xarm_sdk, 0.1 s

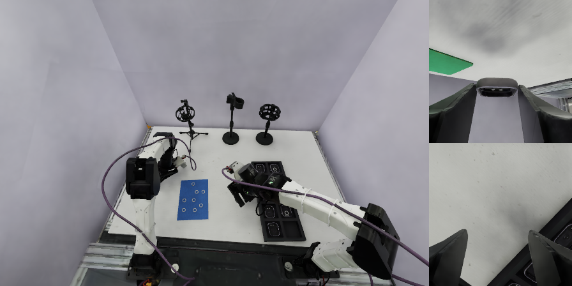R 250 -59 118, 43 34 -84, 63 -77 1, 63. L 367 354 60, -24 26 -93, -80 -60 4, 43. Camera -77 43 832, 66 2 -75, 0 -100 -3
right.set_servo_cartesian([250.5, -59.1, 117.7, 179.4, -33.1, 39.6])
right.set_gripper_position(608)
left.set_servo_cartesian([367.0, 354.3, 59.6, 177.7, 21.0, -53.6])
left.set_gripper_position(418)

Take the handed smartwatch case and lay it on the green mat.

right.set_servo_cartesian([249.5, -60.0, 118.3, 179.5, -33.1, 39.7])
right.set_gripper_position(617)
left.set_servo_cartesian([421.7, 422.6, 62.5, 179.9, 20.3, -73.0])
left.set_gripper_position(0)
